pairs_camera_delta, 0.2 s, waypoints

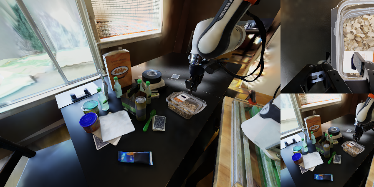R 313 -15 584, 10 85 52, -82 37 -44, 45. Camera 467, -4 -80 -60

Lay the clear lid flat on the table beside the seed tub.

position x=+10 y=+8 z=+0 rotation rx=-0.1 ry=+0.4 rz=+0.3 grip=+1
